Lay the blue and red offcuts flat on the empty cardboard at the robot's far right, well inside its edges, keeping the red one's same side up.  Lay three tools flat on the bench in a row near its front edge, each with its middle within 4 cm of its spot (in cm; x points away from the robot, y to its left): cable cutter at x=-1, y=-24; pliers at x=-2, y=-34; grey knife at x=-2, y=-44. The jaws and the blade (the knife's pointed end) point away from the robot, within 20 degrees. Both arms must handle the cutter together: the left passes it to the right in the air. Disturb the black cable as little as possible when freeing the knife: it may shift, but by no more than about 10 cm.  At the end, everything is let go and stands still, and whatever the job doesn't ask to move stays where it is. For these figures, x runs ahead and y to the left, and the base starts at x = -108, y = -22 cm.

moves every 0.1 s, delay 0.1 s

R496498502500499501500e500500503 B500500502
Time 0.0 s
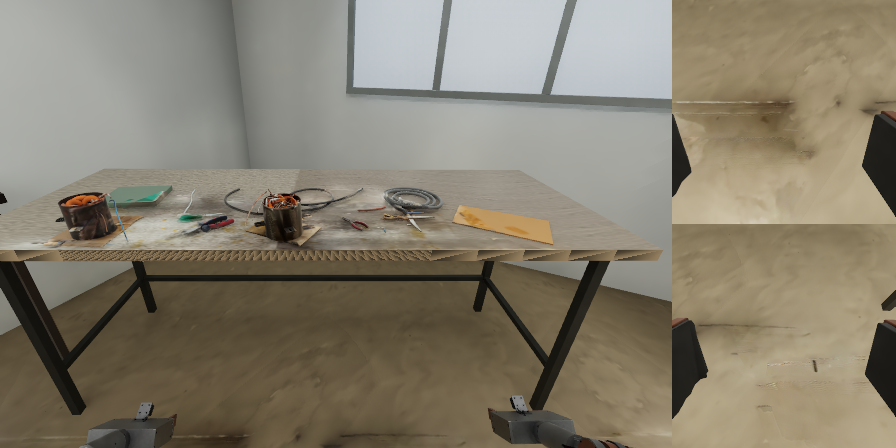C526 R612702382498569572600500502072e617654252 L387704378501569572600499500072e381654248 E500526

R487496507499498503500e502499510 L498499499
R472489516498496506500e503498522 L499499499
R458480522497494508500e503496532
R446471526496492510500e503493542
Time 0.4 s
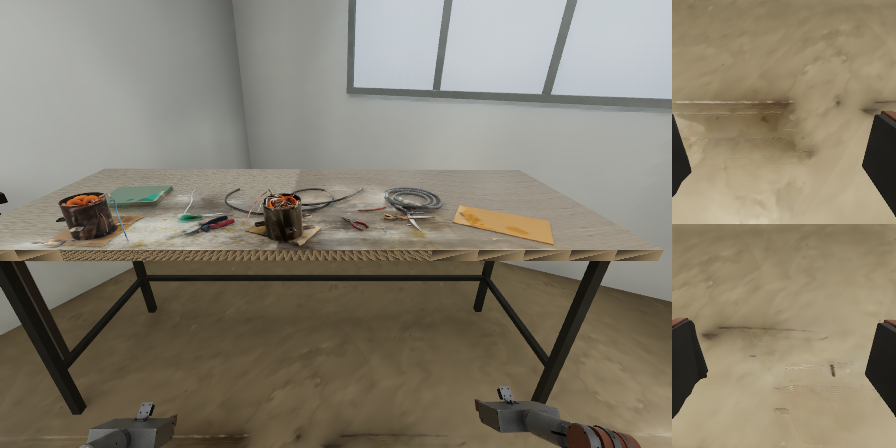C526 R598696388487570570599510508072e616653261 L387704378501569572600499500072e381654248 E500526

R437463527495490511500e504489550
R435455525494488510500e505484556
R435449519493486508500e505478560
R439443512492485506500e506471562
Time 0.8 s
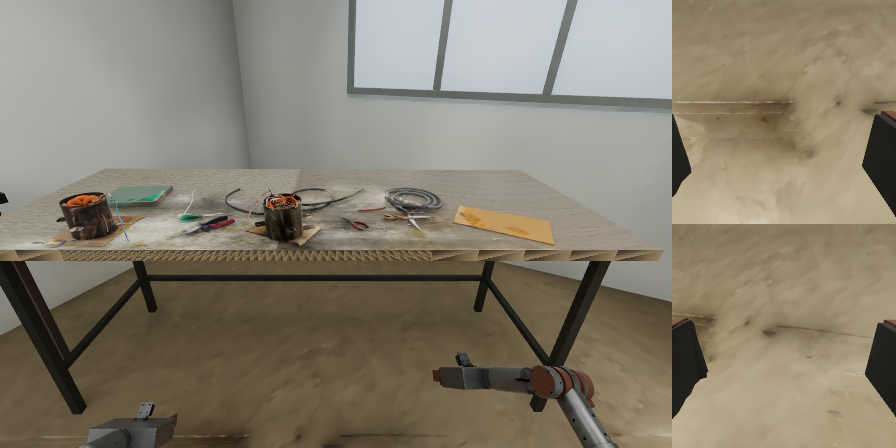C526 R567678397463573557593528525072e617646284 L387703378501569572600499500072e381654248 E500526

R448440504491485503500e507464563
R461440497490486499500e508456562
R475440491489487495500e509449559
R489441487490489491500e510444555
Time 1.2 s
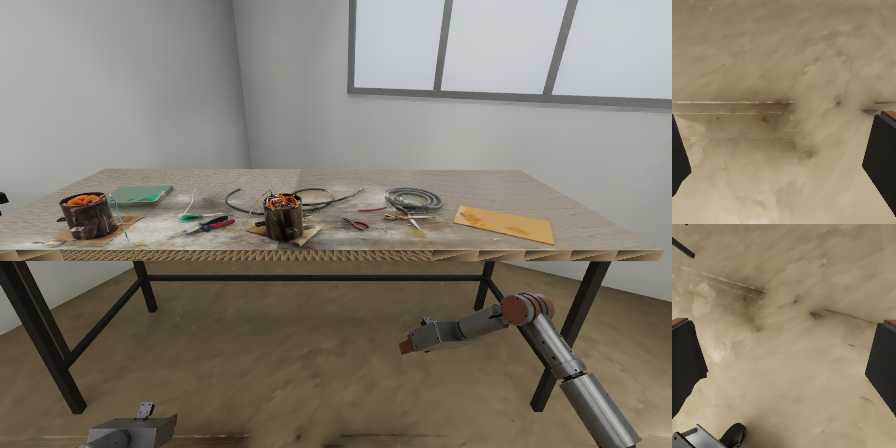C526 R547652394451581534585534541072e619628310 L387703378501569572600499500072e381654248 E500526

R504443484490491488500e512440548
R518445482490494486500e513437541
R528446482491497485500e514437533
R536448482491499484500e515438526
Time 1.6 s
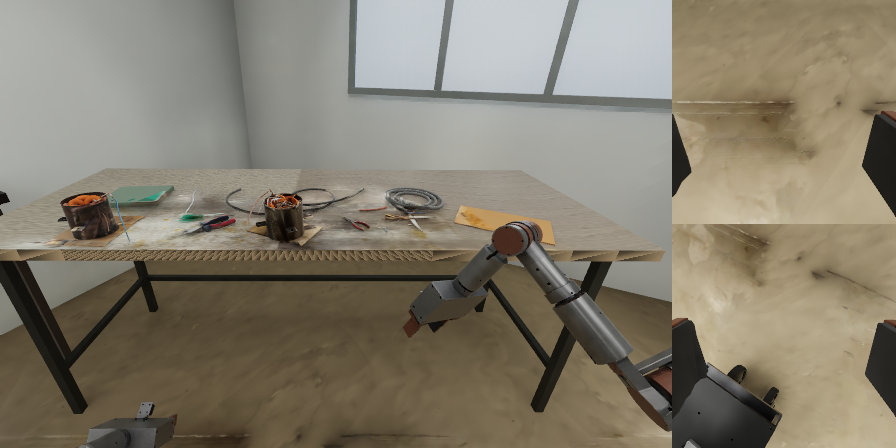C526 R551628384466593514585524546072e623603328 L387703378501569572600499500072e381654248 E500526

R542449483492501484500e515440519
R543452484494503485500e515446512
R542457484495504487500e515452507
R538462485495505489500e514459503
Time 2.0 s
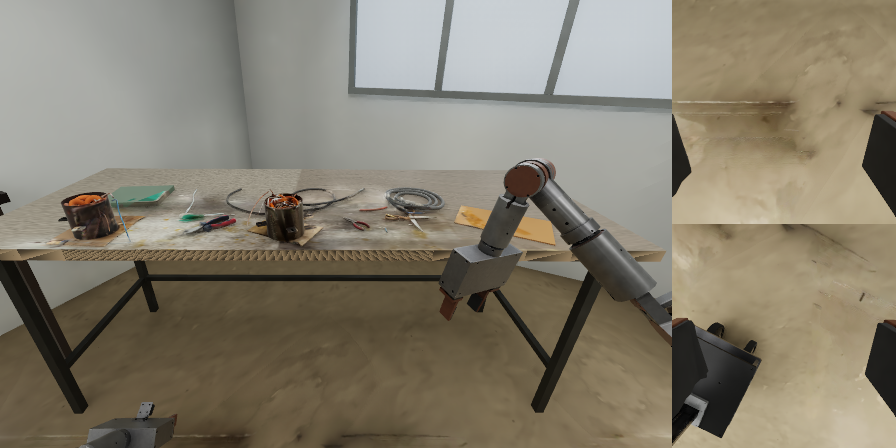C526 R568608375488599504590509543072e628580335 L387703378501569572600499500072e381654248 E500526

R533469488496505490500e511467501
R525478491498504493500e508477500
R515488495499503496500e506488499
R507497499e503496499
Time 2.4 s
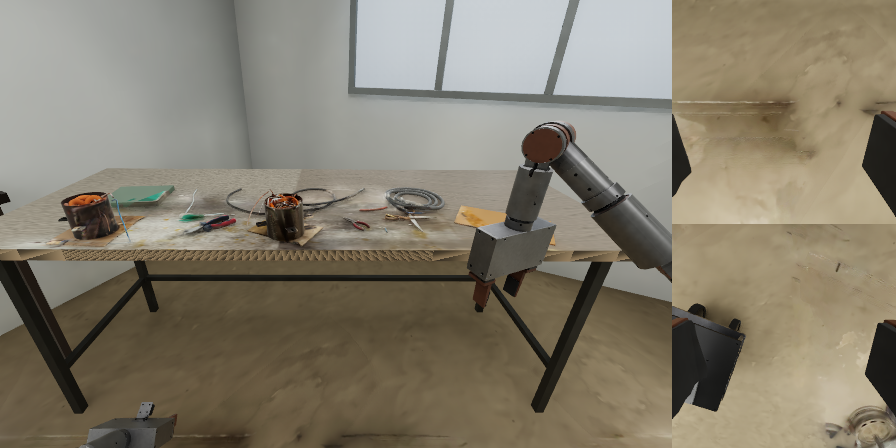C526 R578597371499600501592501539072e631568336 L387703378501569572600499500072e381654248 E500526

R504501500
R504502500
R504502500
R504502500
R504502500
R502502500
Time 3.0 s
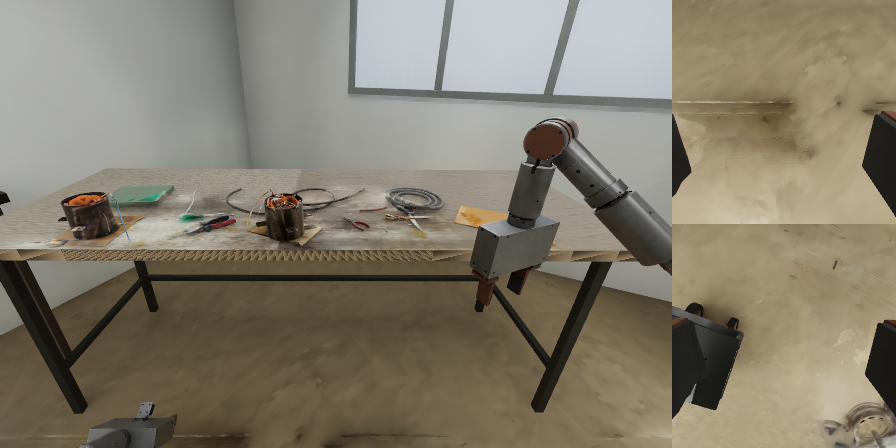C526 R578597371499600501592500539072e632567336 L387703378501569572600499500072e381654248 E500526

hold
hold
L506488500499503500500
L513477500498506500500
L522462500498511500500
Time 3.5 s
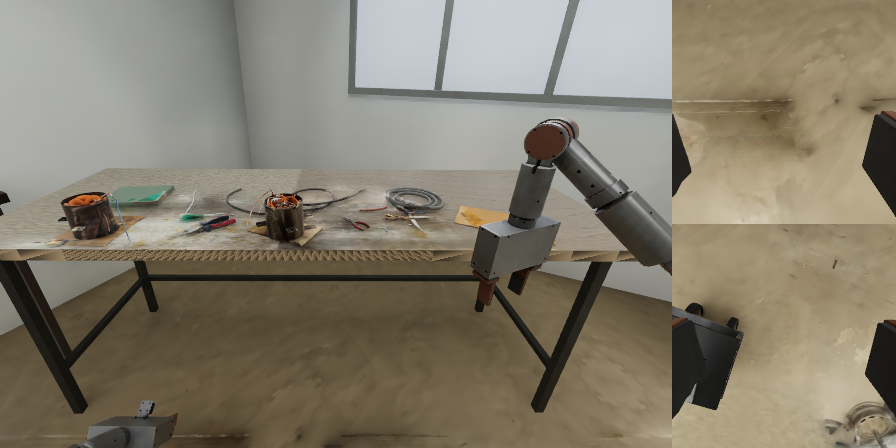C526 R579597371499600501592500538072e632567336 L389699378504571571600499496072e377653250 E500526

L528449501497514501500
L530444502497515501500
L531443502497515501500
L531442503497515501500
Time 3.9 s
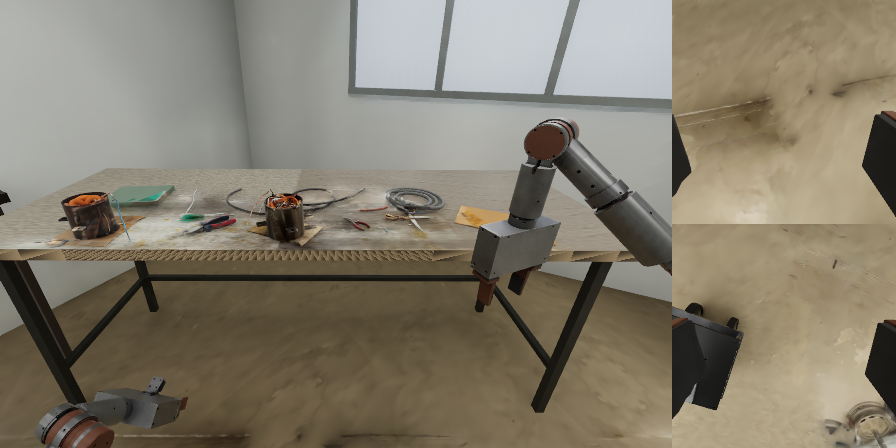C526 R579597371500600500592500538072e632567336 L402677377518575564597499474072e369650263 E500526

L532442503498515501500
L531442503498515502500
L531442502497516502500
L531441503498515502500
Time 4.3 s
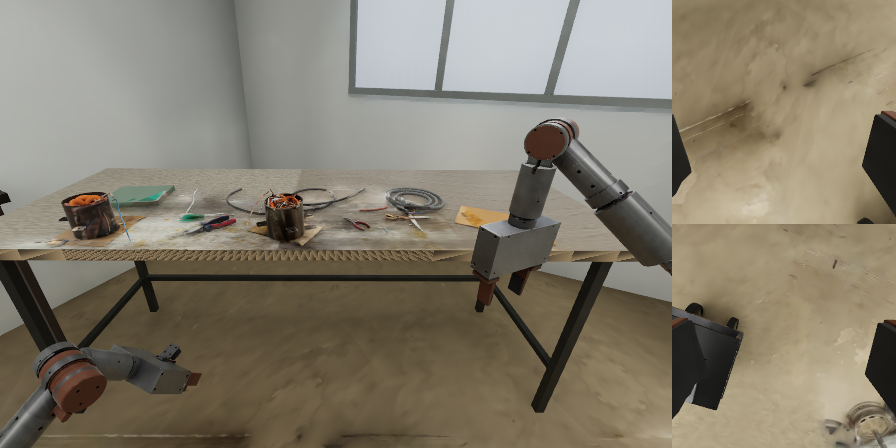C526 R579597371500600500592500538072e632567336 L416652377530579553588499452072e366642285 E500526

L531440503498515502500
L531441503498515502500
L531441503499515503500e522461553
L532441502499515503500e527457551
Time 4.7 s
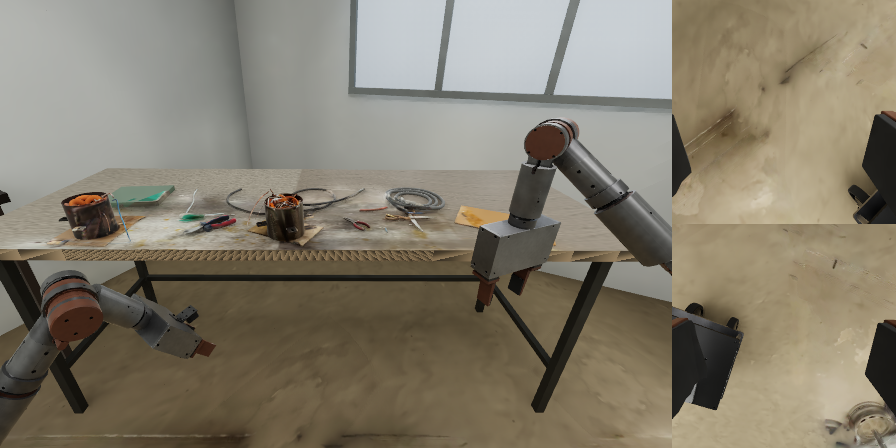C526 R579597371499600500592500538072e632567336 L429628377537583542574500433072e371626309 E500526

L533440502498515502500
L530443502498515502500
L529445502499514503500
L522458501500510502500
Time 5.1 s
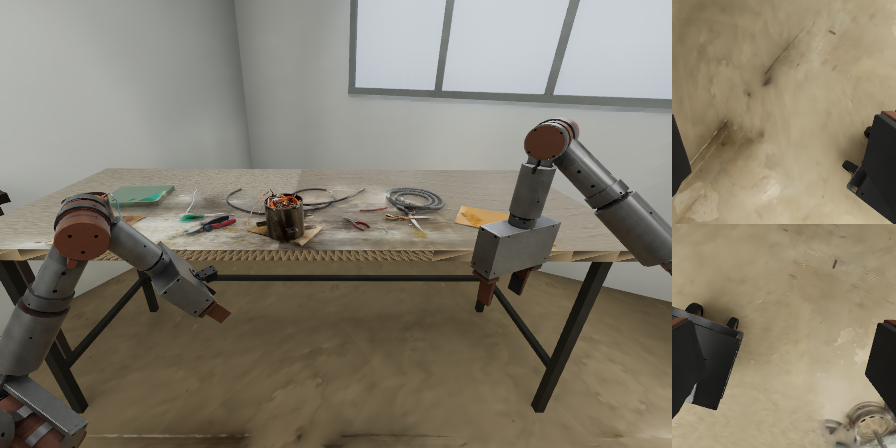C526 R579597371499600500592500538072e632567336 L442604378542586529558500418072e380608326 E500526

L516470501500507501500
L507485501500503501500
L502495500
hold
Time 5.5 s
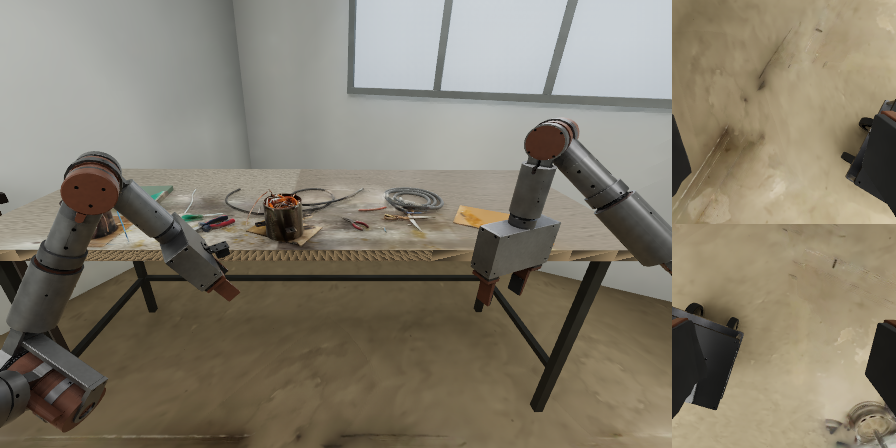C526 R579597371499600500592500538072e632567336 L446596378542586527553500415072e384598332 E500526

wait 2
B505501502
B510501503
B515501504
B518502505
B519502505
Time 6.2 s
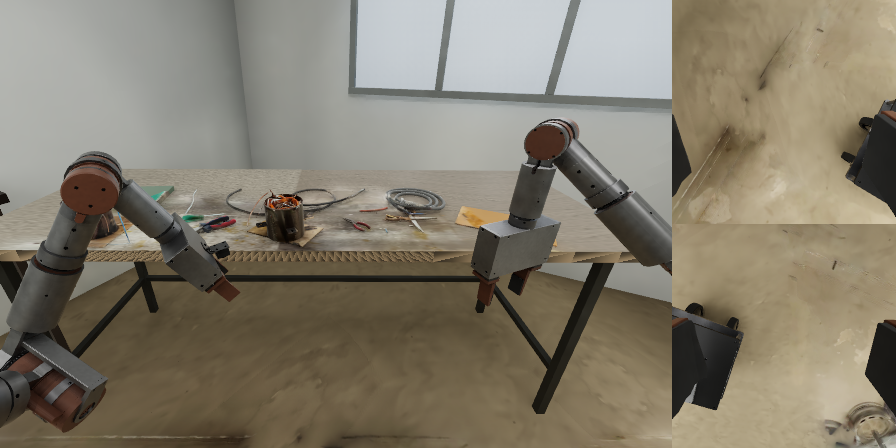C526 R581597375499600500592500539072e635568340 L449597381542586527553500415072e388599334 E500526

B519503505
B519503506
B519503506
B519502506
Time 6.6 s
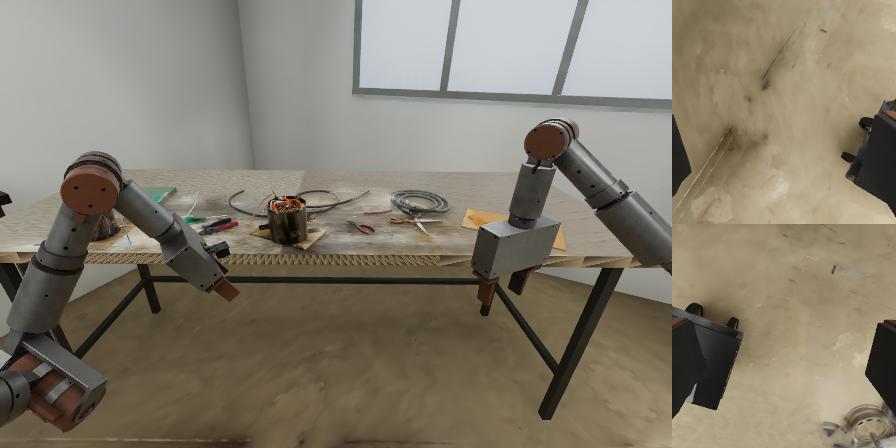C526 R580600375499600500592500539072e633570341 L447599381542586527554500416072e386601333 E500526

B519502506
B519502506
B519502505
B519503505
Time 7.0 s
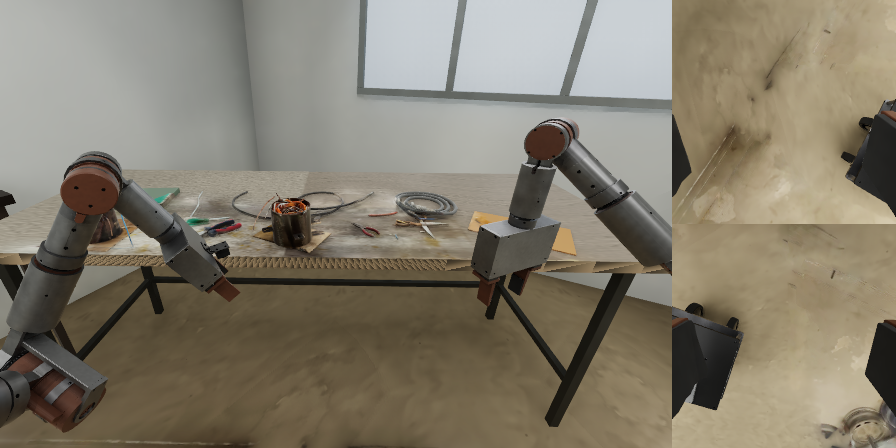C526 R580601374499600500592500538072e634571338 L448600380542586527553500415072e386602334 E500526

B519503505
B519503506
B519502506
B519502506
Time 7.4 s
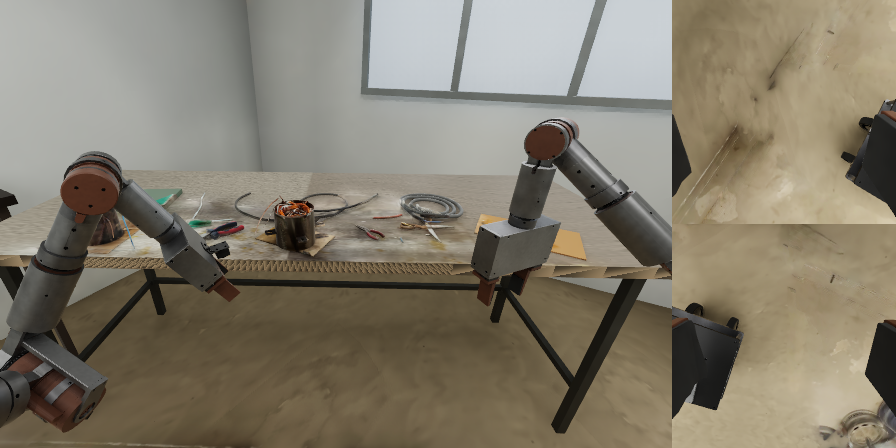C527 R579603376499600500592500540072e633573341 L446602380542586528554500416072e386604333 E500526

B519502506
B519502506
B519503505
B519503505
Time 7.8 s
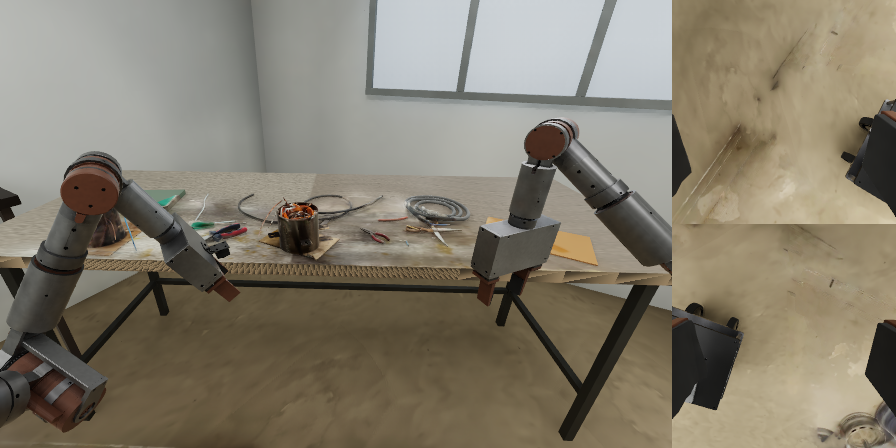C527 R579599374499600500592500539072e633570340 L447598380542586527554500416072e386600333 E500526

B519503505
B519502506
B519502506
B519502506
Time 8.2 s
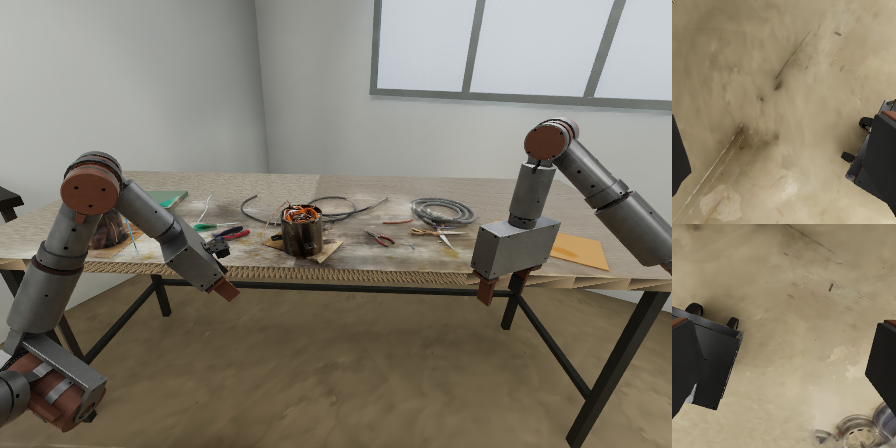C526 R579598375499600500592500539072e633568340 L447597381542586527553500415072e385599334 E500526

B519502506
B519503505
B519503505
B520503506
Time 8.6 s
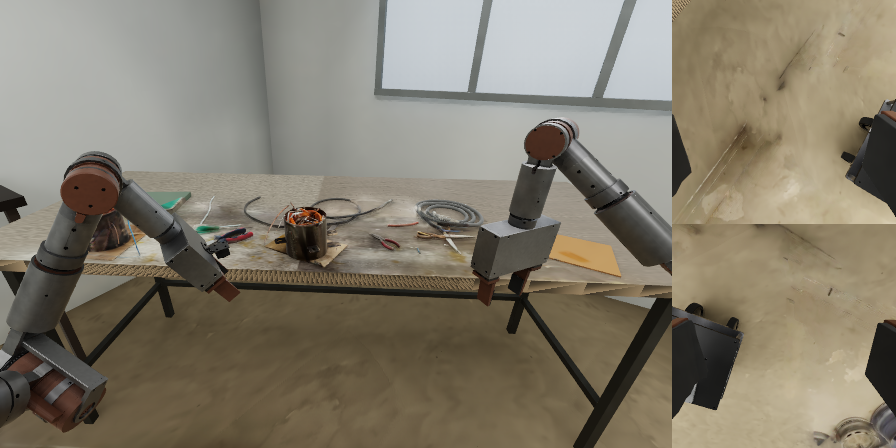C526 R579600377499600500592500539072e633570342 L447599382542586527554500416072e386601335 E500526

B520502506
B520502506
B519502506
B519502505
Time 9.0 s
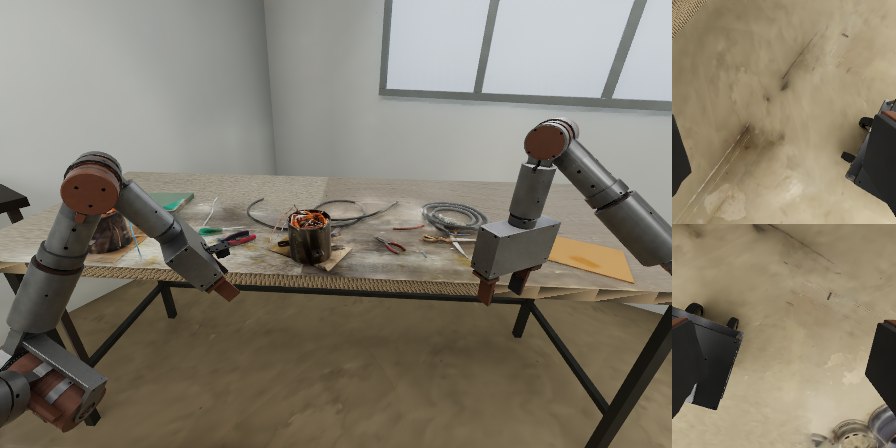C526 R576601375500600500593500538072e629571340 L443600383543586527552500415072e381602337 E500526

B519502505
B519502506
B519503506
B519503506
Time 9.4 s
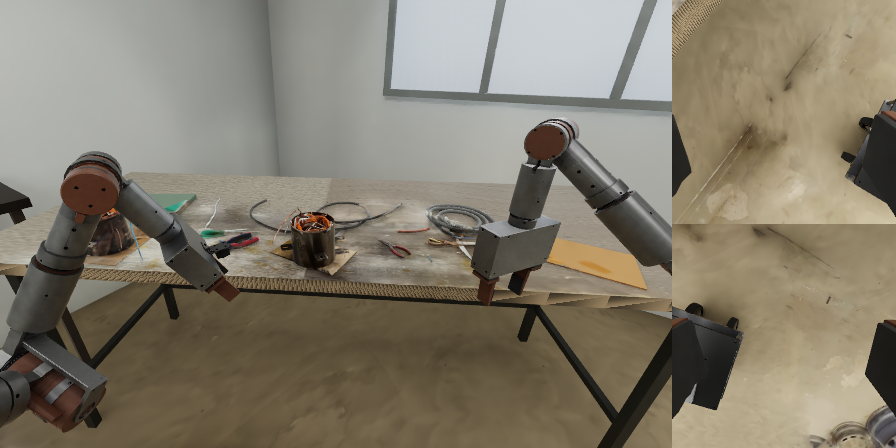C526 R583596375500600500592500539072e637566340 L451595381542586527553500415072e389597334 E500526

B519503506
B519502506
B519502505
B519502505
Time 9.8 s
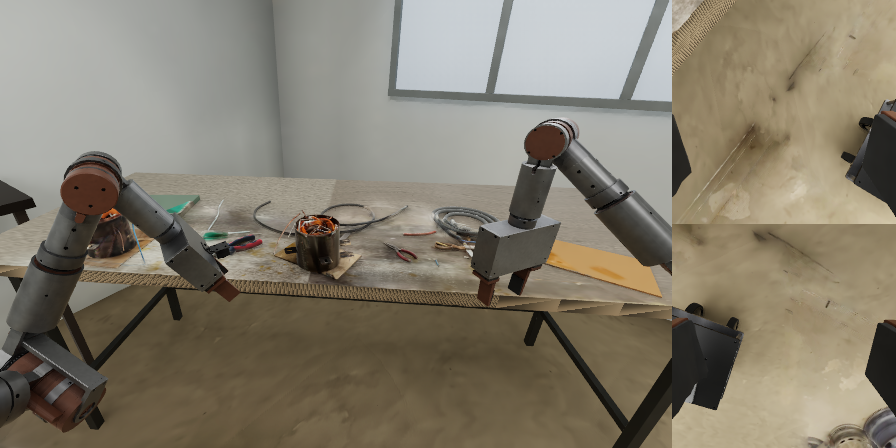C526 R575600373499600500592500539072e628570338 L442599379542586527553500415072e381601332 E500526

B519502505
B519503506
B519503506
B519503506
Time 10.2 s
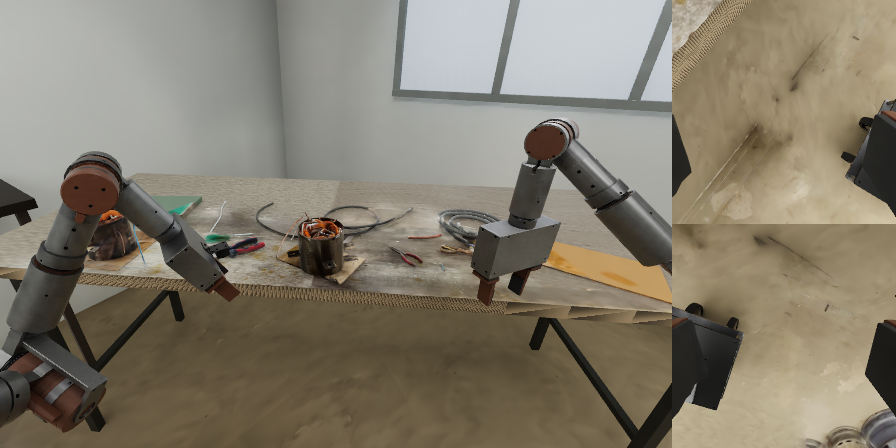C526 R578600375500600500592500539072e631570340 L445599381542586527553500415072e384601335 E500526

B519502506
B520502506
B520502505
B520502505
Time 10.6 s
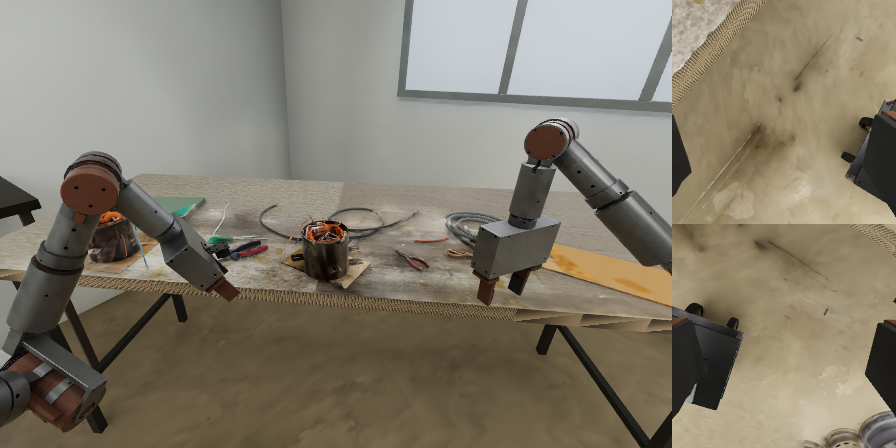C527 R579601374500600500592500538072e632571338 L446600381543586527552500415072e385602335 E500526

B519502505
B519502506
B519503506
B519503506
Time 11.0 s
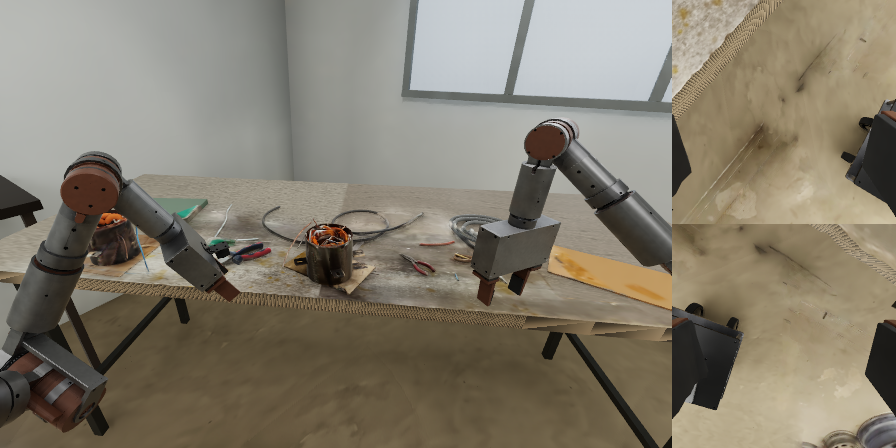C526 R578597376500600500592500539072e632567341 L446596382542586527553500415072e384598335 E500526

B519503506
B519502505
B519502505
B519502506
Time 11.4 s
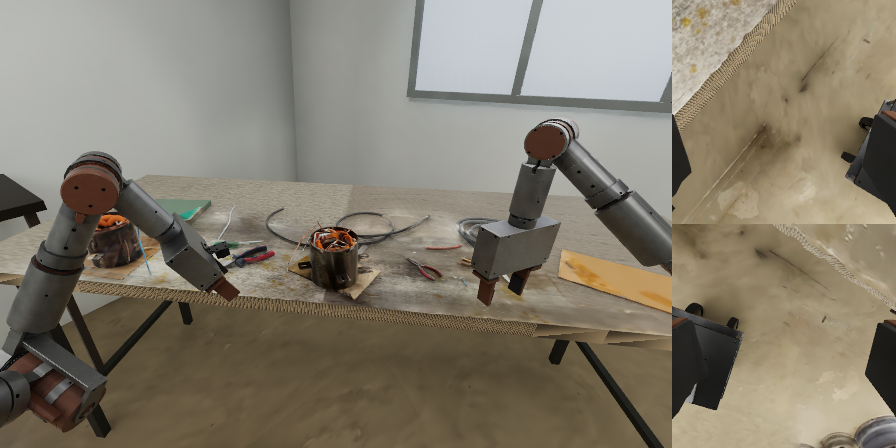C526 R581599375500600500592500539072e634570340 L448599381542586527553500415072e387600334 E500526

B519502506
B519502506
B519502506
B519503505
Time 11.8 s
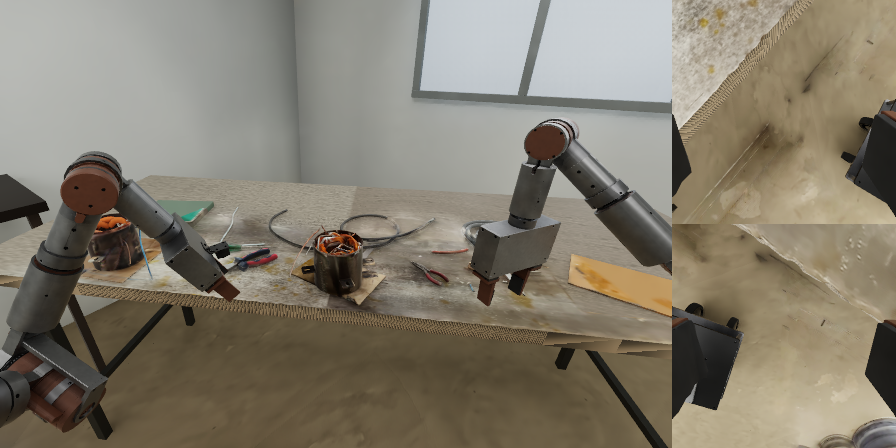C525 R579597373499600500592500540072e633567338 L447596378542586527554500416072e386598330 E500526

B519503505
B520503505
B520502506
B520502506
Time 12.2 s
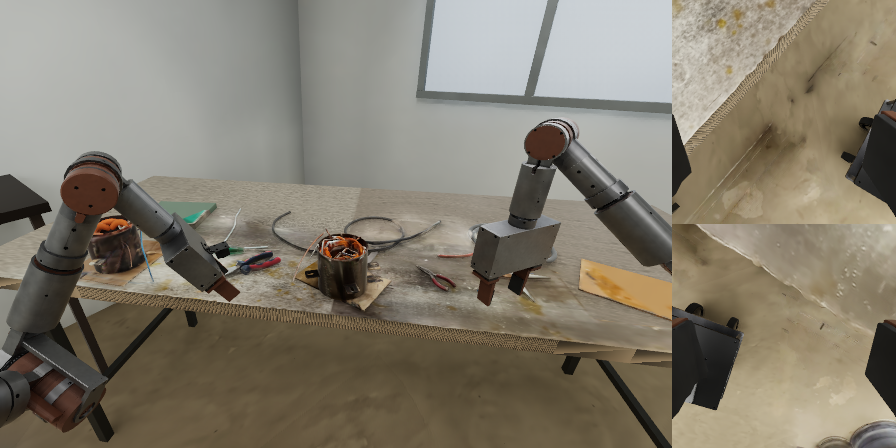C526 R579599374500600500592500539072e632569339 L446598380542586527553500415072e385600333 E500526

B519502506
B519502506
B519502506
B519502506
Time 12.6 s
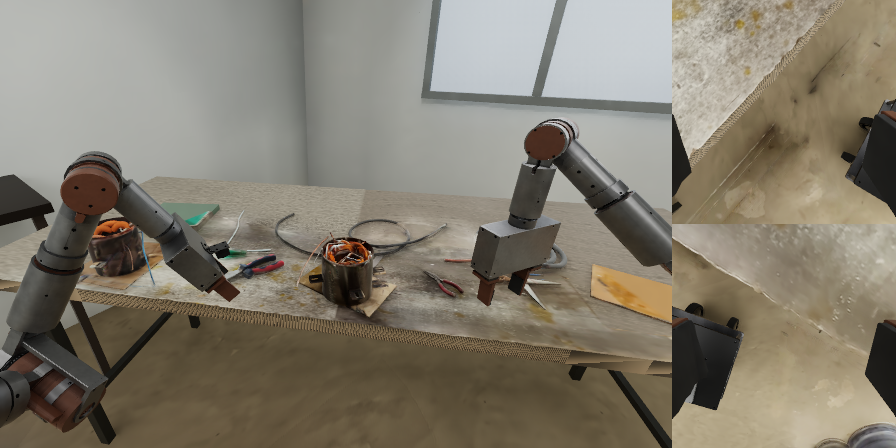C526 R577598375500600500592500539072e630569340 L444597381542586527553500415072e383599335 E500526

B519502505
B519503505
B519503506
B519503506
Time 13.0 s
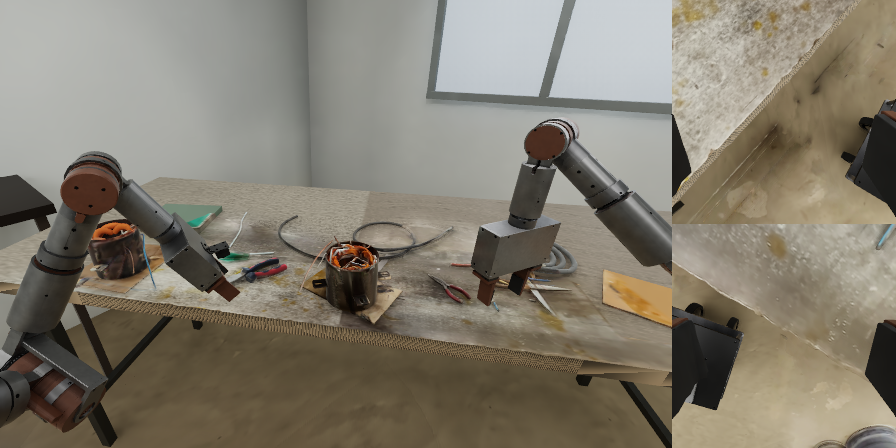C526 R580601372500600500592500539072e634572337 L447600378542586527553500415072e386602331 E500526

B519502505
B519502505
B519502506
B520502506
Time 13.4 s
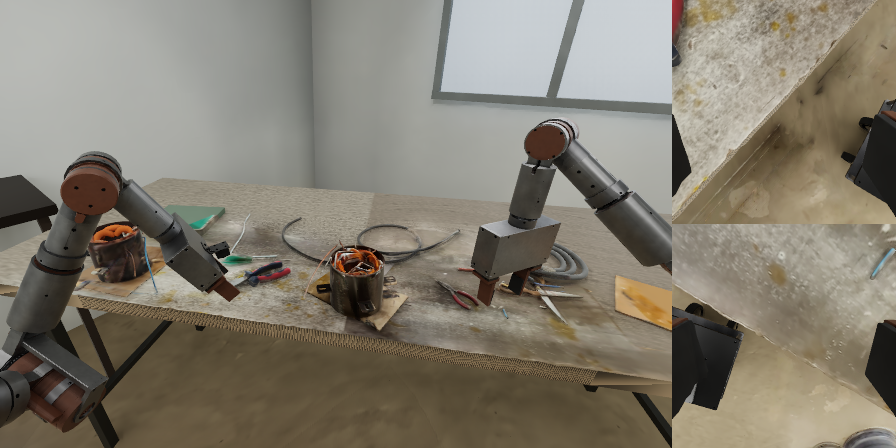C526 R577599373500600500592500538072e630569338 L444598380542587527553500415072e382600333 E500526

B520502506
B520502506
B519502505
B519503505
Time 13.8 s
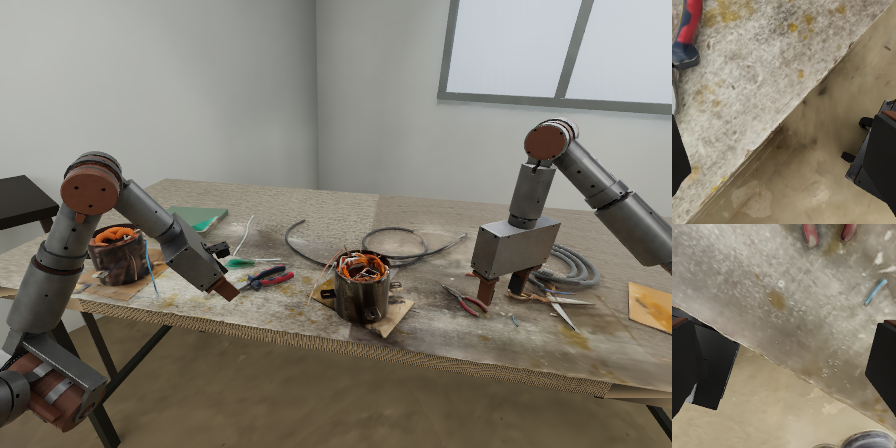C526 R577598377499600500591500540072e631568342 L444597380542587528555500416072e384599332 E500526

B519503506
B519503506
B519502506
B519502506
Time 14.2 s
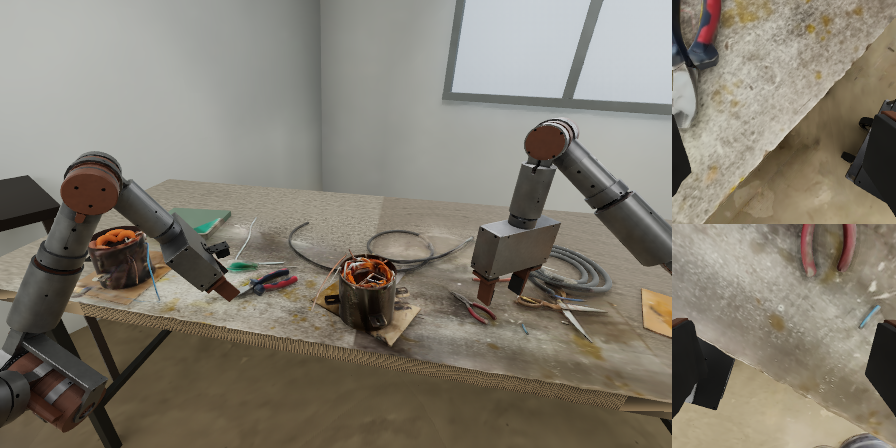C526 R580597376499600500592500540072e634567342 L448596381542587527554500416072e387598333 E500526

B519502505
B519502505
B519502505
B520502506
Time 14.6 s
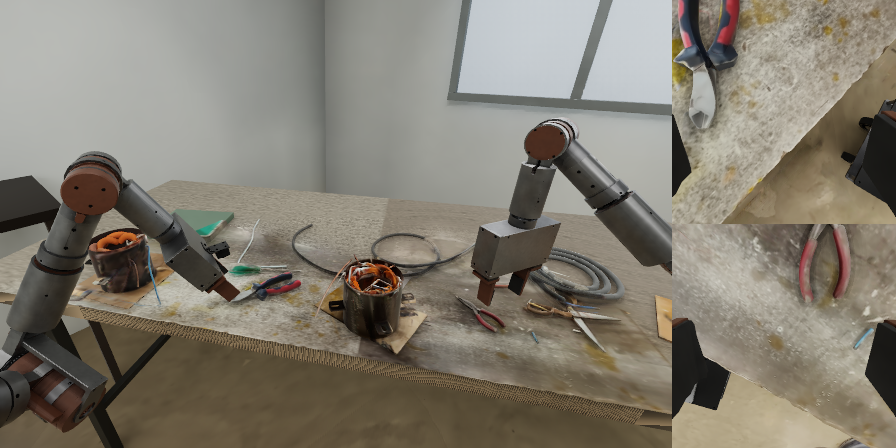C526 R577597375499600500592500540072e631567341 L444596379542587528554500416072e384598332 E500526

B520502506
B520502506
B519502506
B519503506
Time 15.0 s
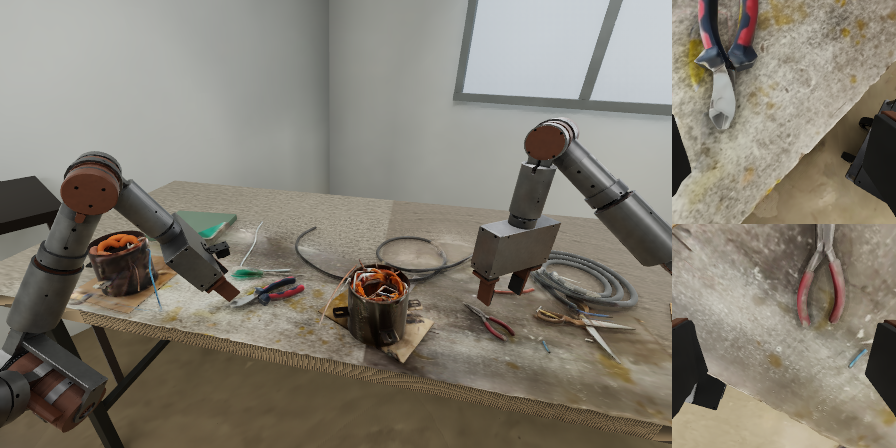C526 R579602374500600500592500539072e633572339 L447601380542587527553500415072e386603333 E500526

B519503505
B519503505
B519502505
B519502506
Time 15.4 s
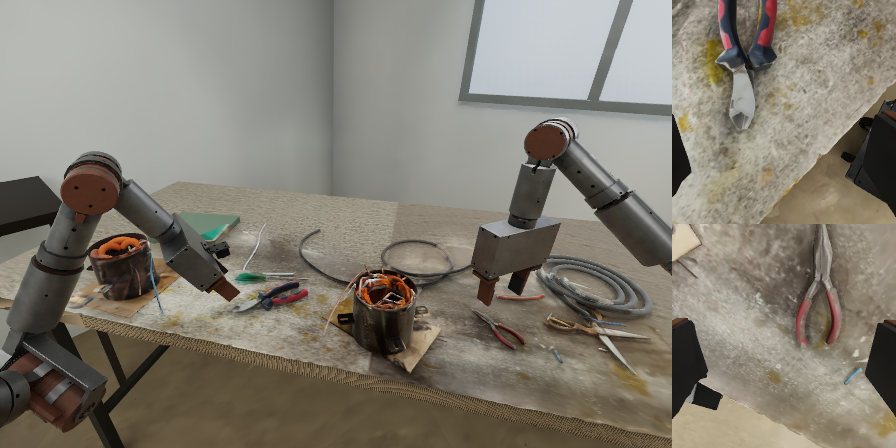C525 R581596378499600500592500540072e635566343 L449595382542587528554500416072e388597334 E500526

B519502506
B519502506
B515502504
B510501503
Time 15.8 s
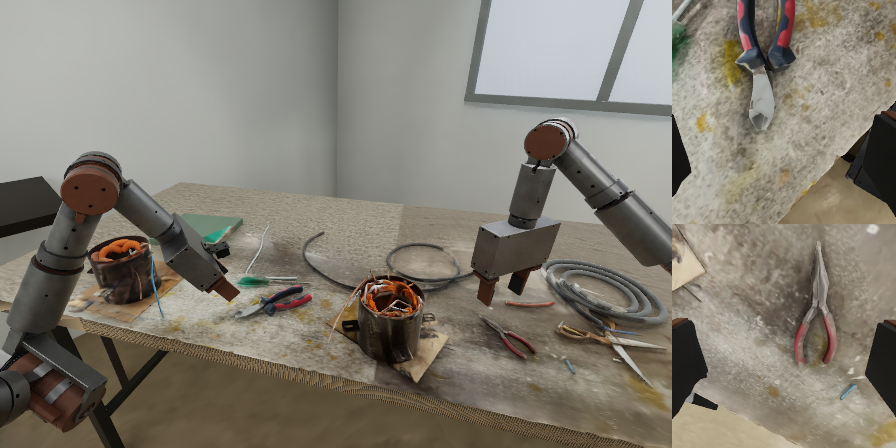C526 R579597377500600500592500539072e633567341 L447596382542587527554500416072e386598334 E500526

B505501501
hold
hold
hold
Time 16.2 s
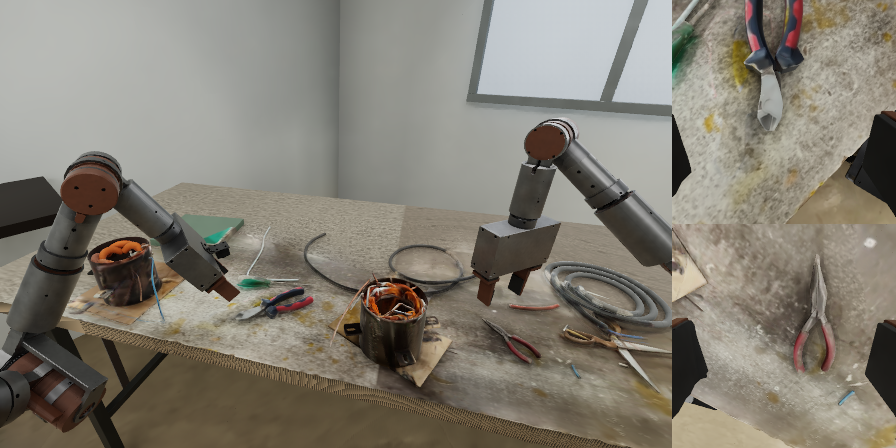C527 R580600371500600500592500539072e634571336 L448599378542587527553500415072e386602331 E500526

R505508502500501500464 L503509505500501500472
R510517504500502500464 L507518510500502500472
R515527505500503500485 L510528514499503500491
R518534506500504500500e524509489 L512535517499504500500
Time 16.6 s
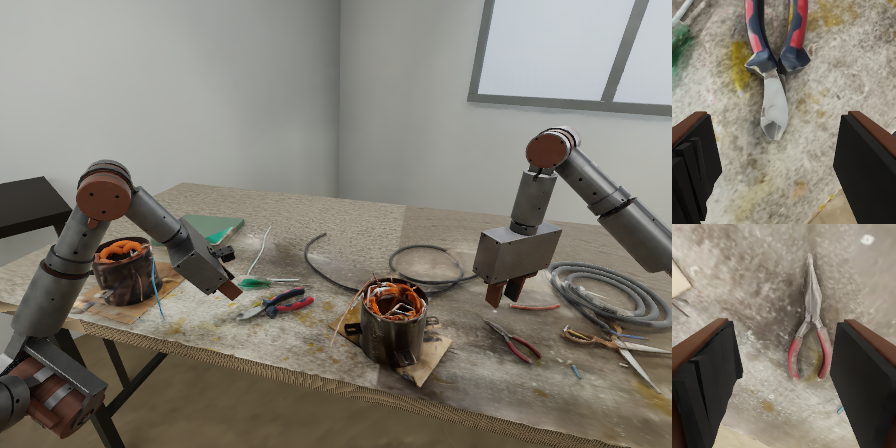C526 R583606376499600501593501536038e637573337 L450606384543586526550501414046e386604332 E500526

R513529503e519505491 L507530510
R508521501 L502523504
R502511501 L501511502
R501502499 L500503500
